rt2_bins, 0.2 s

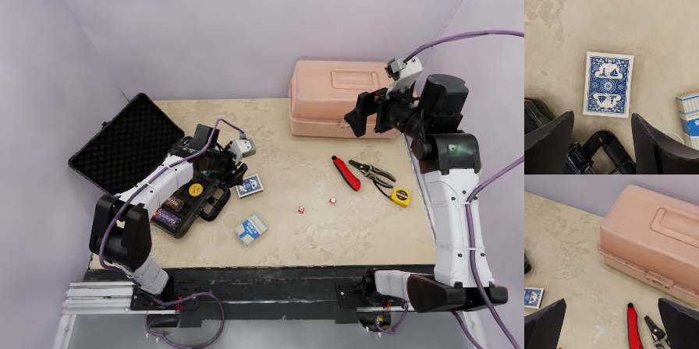R 374 -240 394, 84 39 -37, 42 -91 0, 90. L 356 90 111, 25 -65 -72, -92 -40 4, 56. Camera -83 7 925, 47 0 -88, -1 -100 -1

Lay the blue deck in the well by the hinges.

0 128 128 128 128 128 128 0 129 125 120 128 127 125 24
